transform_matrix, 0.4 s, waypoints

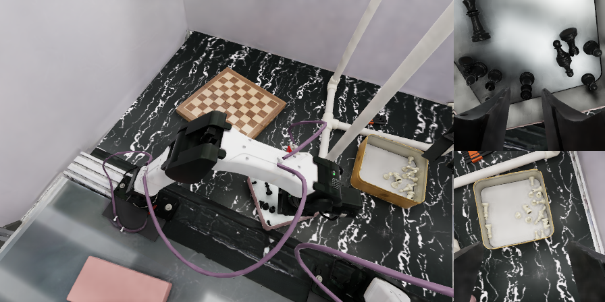R 292 -352 268, 79 -19 -58, -22 -98 2, 92. L 135 -87 51, 35 14 -93, 36 -93 -1, 34. Camera -120 -10 712, 45 20 -87, 42 -91 1
right matrix: 0.572 -0.218 0.791 0.292 -0.109 -0.976 -0.190 -0.352 0.813 0.023 -0.582 0.268; gripper: 0.092
left matrix: 0.864 0.362 0.349 0.135 0.332 -0.932 0.145 -0.087 0.378 -0.009 -0.926 0.051; gripper: 0.034

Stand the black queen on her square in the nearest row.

left matrix: 0.866 0.356 0.352 0.135 0.326 -0.935 0.143 -0.086 0.380 -0.009 -0.925 0.041
